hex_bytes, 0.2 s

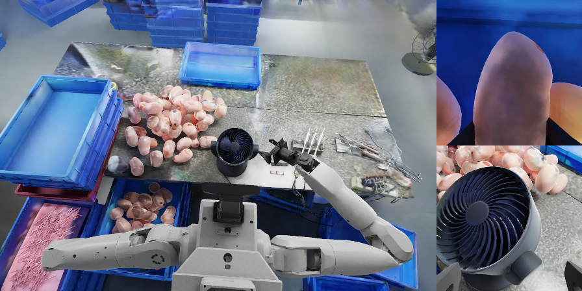R 251 992 564, -66 43 62, 68 -1 74, 83. L -373 1552 126, -17 95 -25, -98 -15 9, 49. Camera 1304, 2 87 50, 100 -2 0

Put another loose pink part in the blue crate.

8008008008008008001077FE7F780581E8098053B1
